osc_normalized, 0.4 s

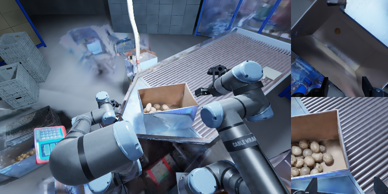R 377 -302 450, 47 2 -88, 2 -100 -1, 88. L 390 291 109, 0 0 -100, -26 -97 0, 57. Camera -114 15 973, 67 2 -74, 2 -100 -1

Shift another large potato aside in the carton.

[0.000, 0.000, 0.000, 0.000, 0.000, 0.000, -1.00, 0.067, -0.194, 0.437, 0.000, 0.000, 0.000, -0.30]
